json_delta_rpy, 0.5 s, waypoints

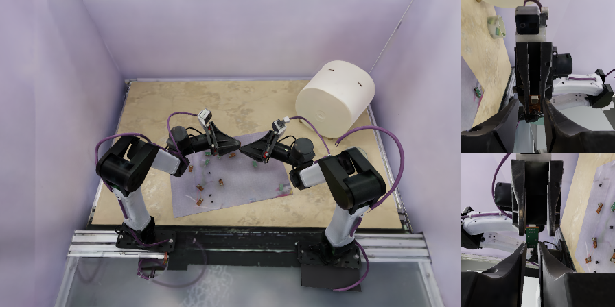R 292 -11 174, 33 94 6, 14 1 -99, 12. L 310 20 173, 34 -94 4, -14 -1 99, 27. Camera -139 -23 915, 48 7 -87, 8 -100 -3

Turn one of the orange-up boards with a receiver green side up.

{"right": {"position": {"x": 1.2, "y": -20.4, "z": -11.1}, "rotation": {"roll": -6.1, "pitch": -0.2, "yaw": 0.4}, "grip": 0.00}, "left": {"position": {"x": -6.5, "y": 17.7, "z": -7.7}, "rotation": {"roll": 5.0, "pitch": 1.2, "yaw": 1.2}, "grip": 0.43}}
